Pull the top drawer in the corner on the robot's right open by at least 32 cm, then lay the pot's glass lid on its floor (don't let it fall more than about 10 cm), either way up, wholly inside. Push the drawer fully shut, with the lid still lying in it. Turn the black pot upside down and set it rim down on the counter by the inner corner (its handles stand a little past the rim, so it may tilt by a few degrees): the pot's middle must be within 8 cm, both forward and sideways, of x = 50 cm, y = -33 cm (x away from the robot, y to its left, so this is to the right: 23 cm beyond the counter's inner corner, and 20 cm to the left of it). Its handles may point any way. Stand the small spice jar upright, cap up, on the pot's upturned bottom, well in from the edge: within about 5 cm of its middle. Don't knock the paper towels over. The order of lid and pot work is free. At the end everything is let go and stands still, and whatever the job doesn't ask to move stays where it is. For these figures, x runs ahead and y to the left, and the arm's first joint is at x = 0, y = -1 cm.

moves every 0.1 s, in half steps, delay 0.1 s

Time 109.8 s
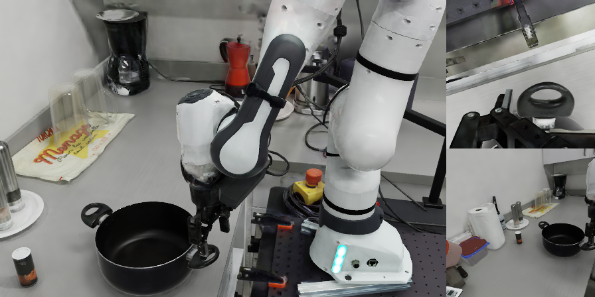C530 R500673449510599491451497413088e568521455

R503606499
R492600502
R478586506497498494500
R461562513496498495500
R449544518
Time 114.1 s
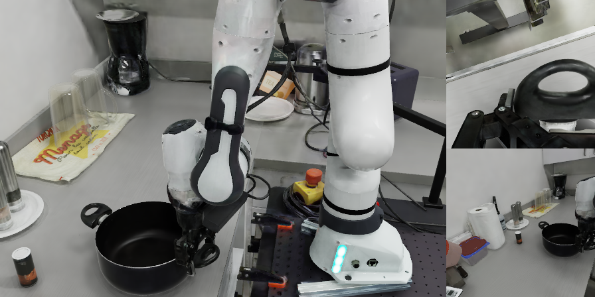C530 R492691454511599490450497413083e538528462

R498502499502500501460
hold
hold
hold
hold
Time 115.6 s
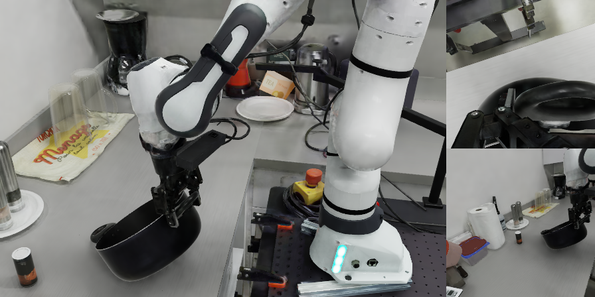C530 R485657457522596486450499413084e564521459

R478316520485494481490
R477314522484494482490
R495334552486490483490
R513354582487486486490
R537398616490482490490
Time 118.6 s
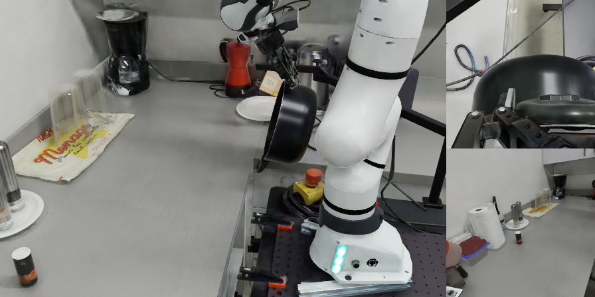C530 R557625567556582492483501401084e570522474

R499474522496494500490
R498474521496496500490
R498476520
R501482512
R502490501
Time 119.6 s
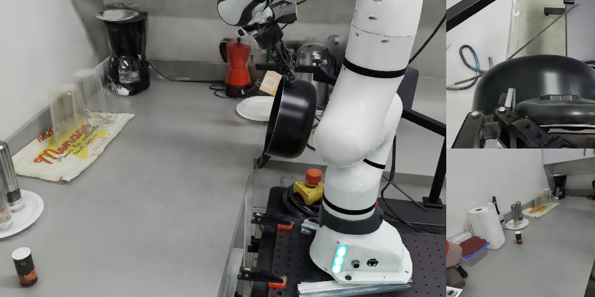C530 R556621570557581491486499401084e568523475

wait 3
R498520499
R496540498502504501490
R494564499
R493586501503508499490
R492590502503508499490
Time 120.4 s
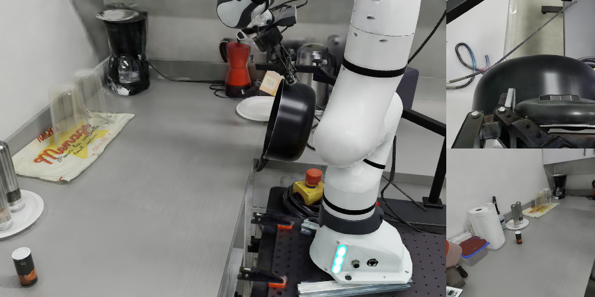C530 R556625569557582490485498401084e566523476

R495584502504510500490
R481560506504508500490
R468536508506506501490
R456516510506504501490
R444504515506504501490
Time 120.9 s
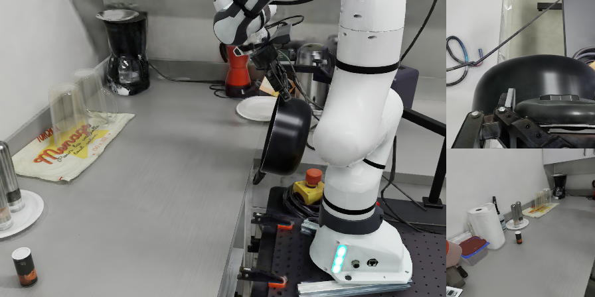C530 R553636569557581487482497402084e560525481

R433498518507502499490
R429496518505504498490
R422494519505504498490
R417492519505504498490
R416492521504504497490
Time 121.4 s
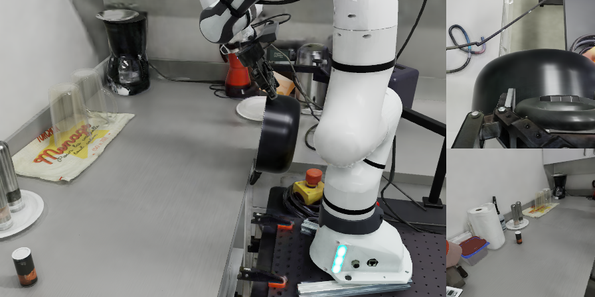C530 R543635571557581488482498402084e555526483

R406494522506504501490
R394496524506504506490
R381498527507504508490
R368502529508502511490
R359504530510502515490
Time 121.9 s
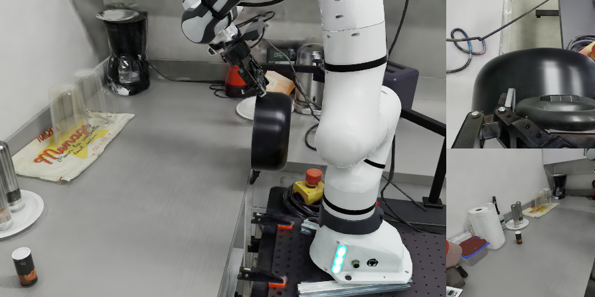C530 R536633573563576485481497402084e547530488

R349508532509500516490
R370508530509500509490
R393514529508502502490
R405518528507504499490
R407522529505504498490
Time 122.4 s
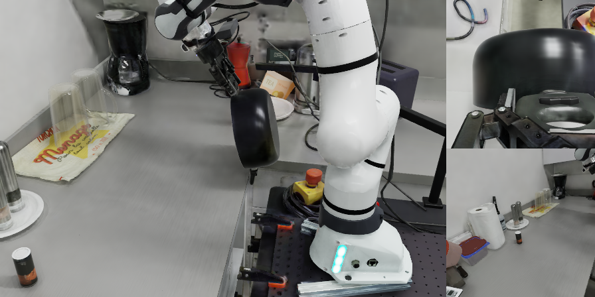C530 R514635576557581487483497402084e538536491

R405524528505504498490
R411522527508504498490
R417520523508504498490
R439514519507504499490
R457508516507504499490
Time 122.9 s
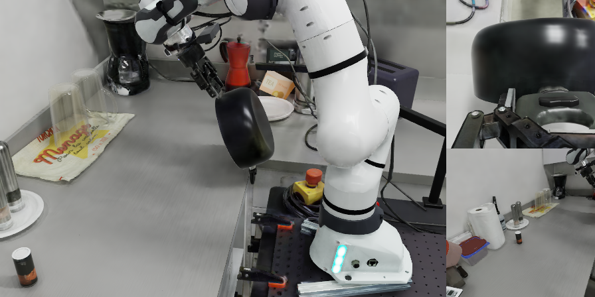C530 R501639579558580487483496402084e529543496

R472502514509506500490
R480498512509504500490
R483498511508504502490
R484498509508504502490
R486500508506504501490
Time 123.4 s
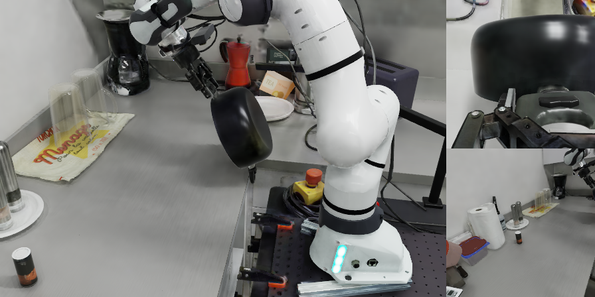C530 R498639580558580487482497402083e527546497

R490502506506502501490
R493502505
R498502504
R500502504
R502502505
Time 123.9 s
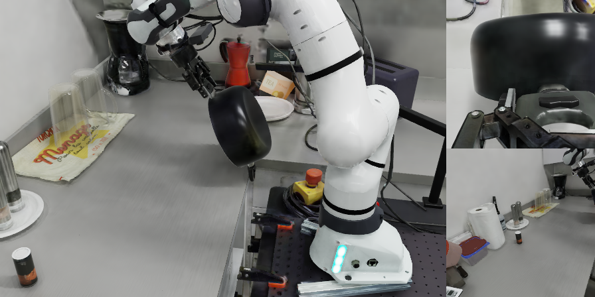C530 R497639580558581488480499402083e526546497

R503502504
R504504502
R504504500
R503502499
R504502497
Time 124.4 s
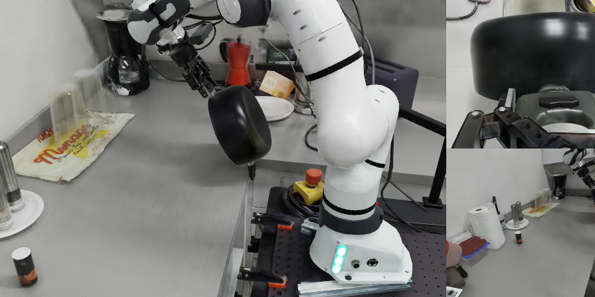C530 R497639581558581489480500402083e526547497

R504502497
R478508499
R452516501500498500490
R424524502501494498490
R402530501501494498490
R391536491500490496490
R389540483500486496490
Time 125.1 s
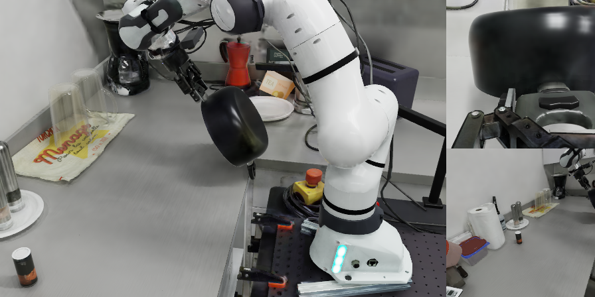C530 R488643581558581492484501401083e522551498

R394546470499482493490
R399548459500478491490
R408552452499476488490
R417556448502474488490
R429564446503474486490
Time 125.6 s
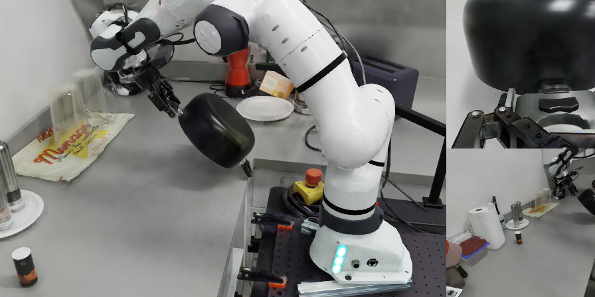C530 R469652574560580500498502400083e512561496

R441572445504474484490
R452580447505476482490
R456586447505476482490
R460588449504476484490
R461588450504478484490
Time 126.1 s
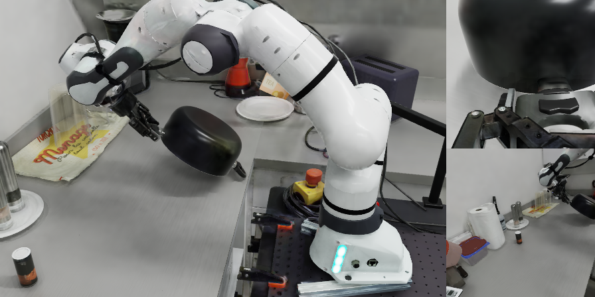C530 R456664561565575513516503401083e504569490

R466586454505480487490
R468584458506482489490
R472584464505484491490
R475584466504484493490
R478586470503486495490
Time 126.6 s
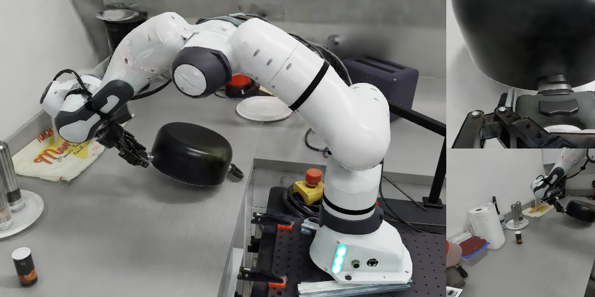C530 R448681549567570524530503405083e498578484

R479586471504486497490
R481584476504488497490
R485582478504490497490
R489572487504492497490
R491566495502494496490
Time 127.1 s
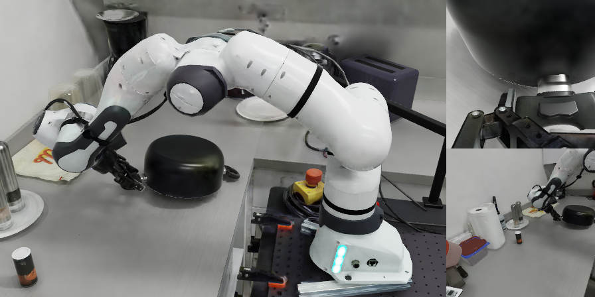C530 R444694543565570529537504407083e495585481

R495558502
R494554506
R498540508
R500528509
R504516509
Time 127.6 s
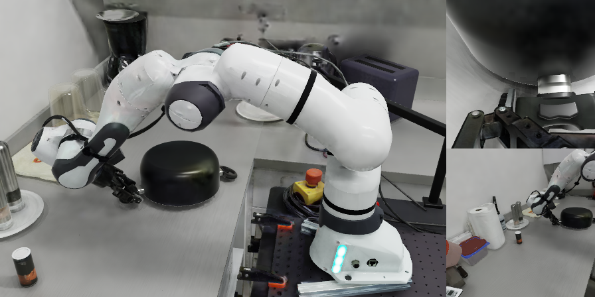C530 R441703542564570531539505408083e493593481

R507508508
R511506508
R513504509
R514506508
R512504507
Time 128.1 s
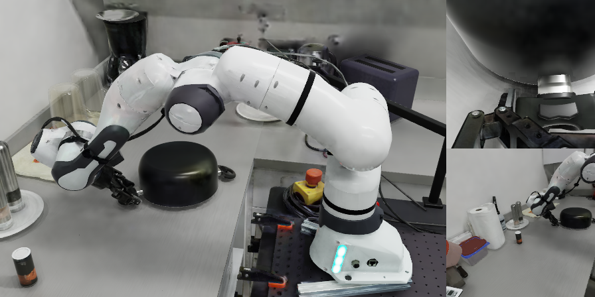C530 R441704542564570531540505408083e493595481

R512502504
R509498500
R506498497
R506498494
R506498494
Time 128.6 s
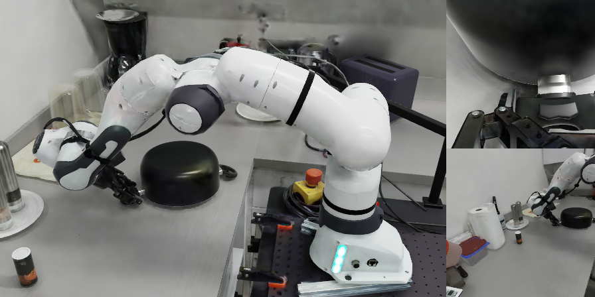C530 R442705543565570531539504408083e494596483

R503498495
R503498495
R502498496
hold
hold
R499498497502500501514
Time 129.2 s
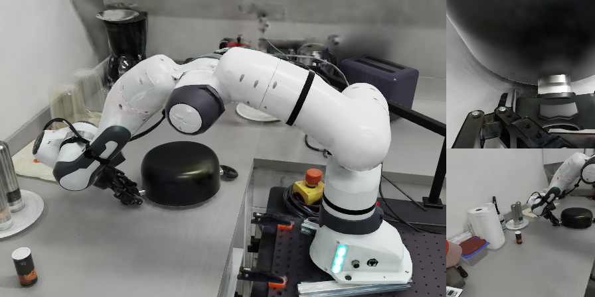C530 R442705543565569531539504408083e494596483

R499498497502500501506
R501498498502500501506
hold
hold
hold
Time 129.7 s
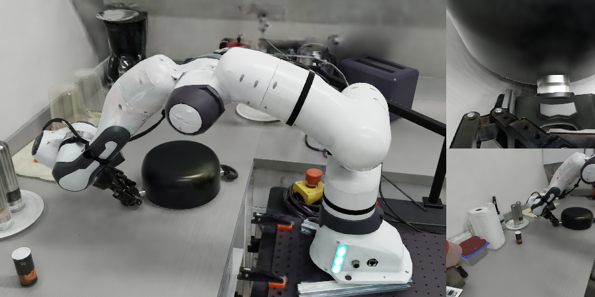C530 R442704542566569531538505408088e494596482

hold
hold
hold
hold
R493476496
R488448493
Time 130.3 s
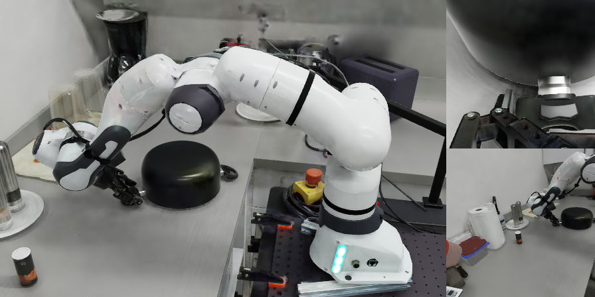C530 R443704543565569531539505408088e494594482

R478416481496502507500
R475392471491502513500
R468376437479508534500
R463368405468512555500
R457374370460514569500
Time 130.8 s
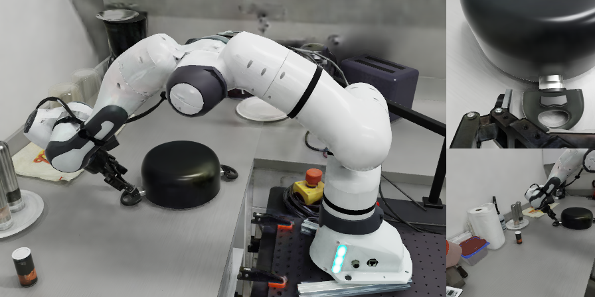C530 R434688539555579528538507408088e498579480

R460378351457516575500
R460402335462516570500
R456430329467514564500
R449462325475514555500
R440484324480512550500
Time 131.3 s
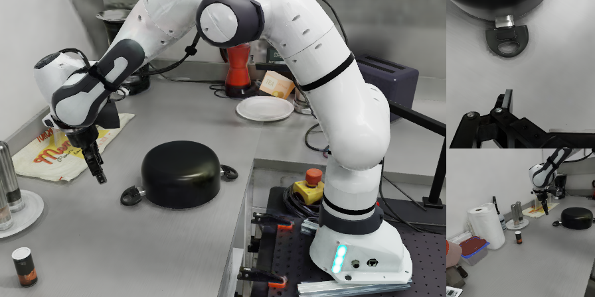C530 R423671515519598509530503405088e511551478

R430494330481512547500
R423496335482512545500
R418492340483512543500
R415488342485512544500
R419486356487510541500
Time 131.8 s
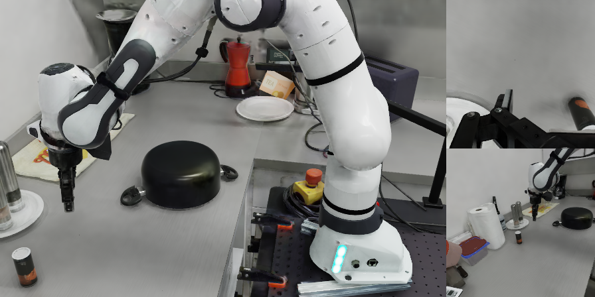C530 R409670482489599499524502403088e516544472

R426488369486510538500
R440490401487508527500
R450492432489508521500
R462496466493506512500
R470500488493506508500
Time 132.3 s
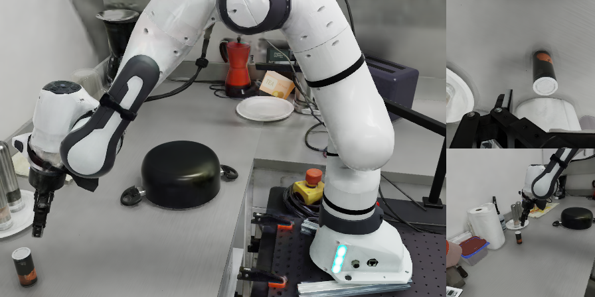C530 R400668460469595495521501402088e515544466

R475504500495504504500
R478504504496504503500
R478506504496504503500
R478504504
R480506503
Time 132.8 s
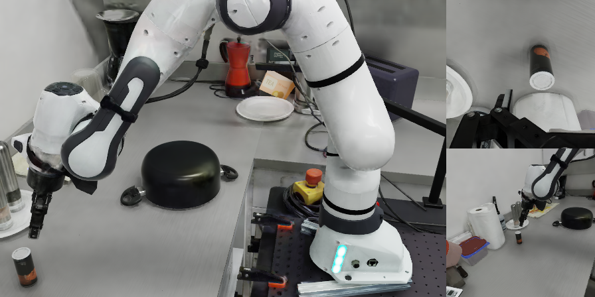C530 R399667459467594494520501402088e515544466

R480506503
R483504502
R487502502
R493500501
hold
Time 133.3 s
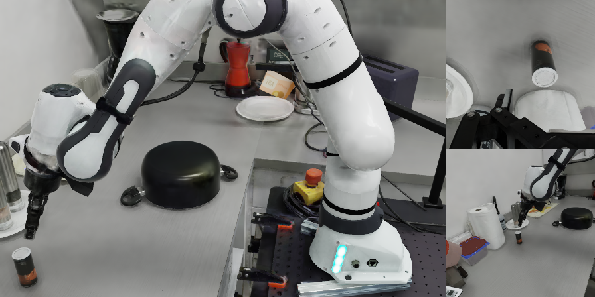C530 R396668459466594493518500402088e514545466

hold
R504498500
R504498500
R504498500
R504498500
R504498500
R504498500
R504498500
R505498498
R505498498
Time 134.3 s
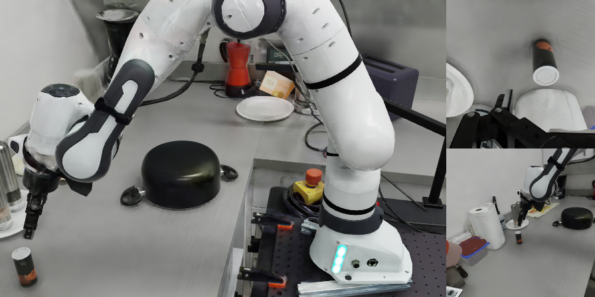C530 R396668459466594493519500402088e513546466

R505498498
R505498498
R504498500
R504498500
R504498500
R493528496498500499484
R483556493498500499484
R473586492500500500486
R457610491
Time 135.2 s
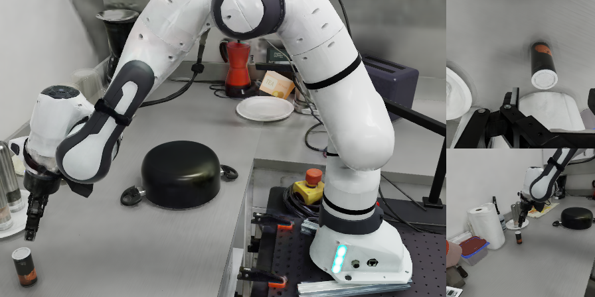C530 R397671459468594493519499402074e512547466

R444616490
R437616491
R439602492503500506500
R441588495503500506500
R450560500505500507500
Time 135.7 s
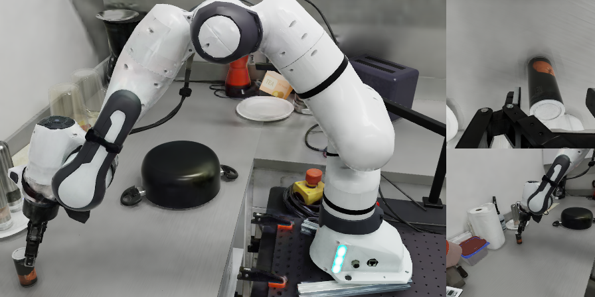C530 R393689457470595491519497402072e503558467

R458538502505500507500
R466522504505500507500
R473514504506498506500
R476512503506498506500
R478514502506498506500
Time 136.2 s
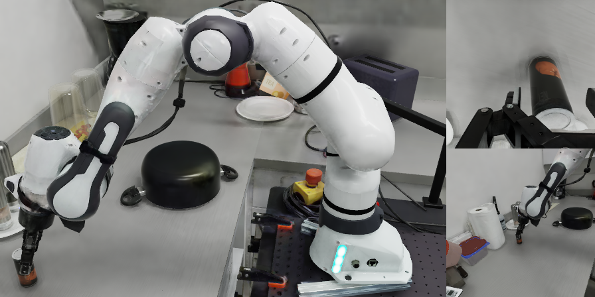C530 R390692457469595491519497402072e500563466

R483516502504500505500
R488514501
R493508501
R496502500
hold
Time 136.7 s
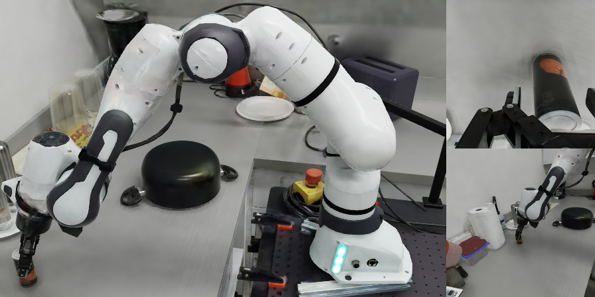C530 R388694457467594493520499402072e499566466

R502494501
R504496502
R504496500
R504496500
R504496500
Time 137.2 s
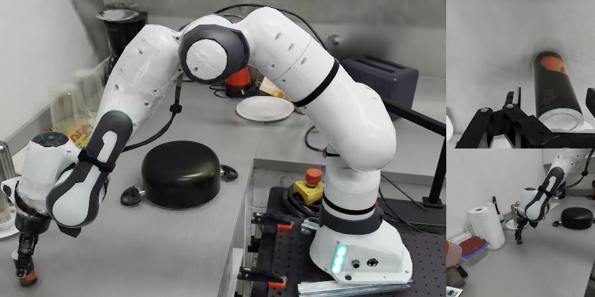C530 R387694457467594493519499402072e499566465

R504496500
R504496500
R504496500
R504496500
R504498500
R504498500
R504498500
R504498500
R506498501
R507500499
R506500501
R504500500
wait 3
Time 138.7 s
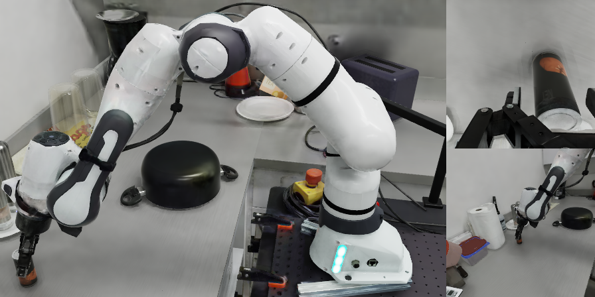C530 R388694457467594493519499402072e499565465

hold
R500500500500500500460
R500500500500500500460
R500500500500500500460
R500500500500500500460
R500500500500500500460
